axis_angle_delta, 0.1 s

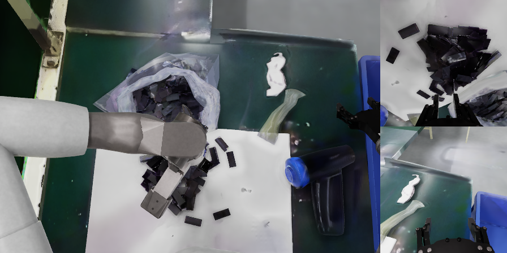R 466 -341 107, 78 21 -59, 25 -97 -2, 70. L 319 35 83, 10 -6 -99, 52 85 0, 27. Camera 104 36 1051, 30 1 -96, 4 -100 0

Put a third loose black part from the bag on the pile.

left position: 1.1 -0.6 1.4; rotation: -0.01 -1.00 0.01 0.4; gripper: 2.8
